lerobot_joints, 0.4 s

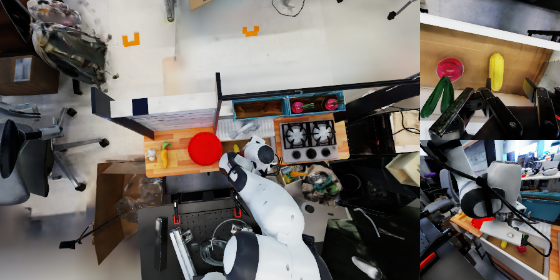R joints -26 62 6 -105 8 166 -45, 534 -177 106, 4 14 -99, -23 97 12, 56. Camera 527 -12 1143, 9 -1 -100, -7 -100 0
{"j1.pos": -26.1, "j2.pos": 62.2, "j3.pos": 6.0, "j4.pos": -104.7, "j5.pos": 7.9, "j6.pos": 166.0, "j7.pos": -44.6, "grip.pos": 64}

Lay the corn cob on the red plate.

{"j1.pos": -25.5, "j2.pos": 65.8, "j3.pos": 5.7, "j4.pos": -101.4, "j5.pos": 7.5, "j6.pos": 168.2, "j7.pos": -45.1, "grip.pos": 64}
